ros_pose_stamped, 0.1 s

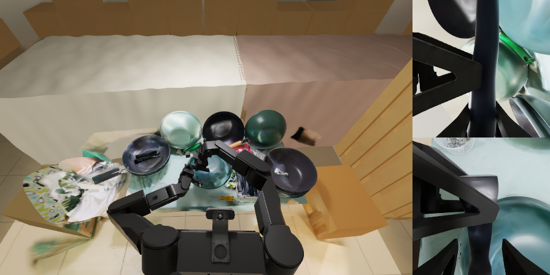R 490 118 181, -14 42 -90, 99 14 -8, 47. L 487 164 187, 98 -10 -19, -13 41 -90, 21. Camera -107 37 1171, 64 2 -77, 2 -100 -1
right_pose: {position: {x: 0.4902, y: 0.1180, z: 0.1806}, orientation: {x: -0.644, y: -0.731, z: -0.116, w: 0.195}}
right_gripper: {position: 0.0475}
left_pose: {position: {x: 0.4866, y: 0.1640, z: 0.1872}, orientation: {x: -0.392, y: 0.664, z: -0.379, w: 0.512}}
left_gripper: {position: 0.0211}

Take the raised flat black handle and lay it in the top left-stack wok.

right_pose: {position: {x: 0.4936, y: 0.1088, z: 0.2001}, orientation: {x: -0.644, y: -0.731, z: -0.116, w: 0.192}}
right_gripper: {position: 0.0477}
left_pose: {position: {x: 0.4856, y: 0.1973, z: 0.1898}, orientation: {x: -0.391, y: 0.660, z: -0.377, w: 0.518}}
left_gripper: {position: 0.0000}
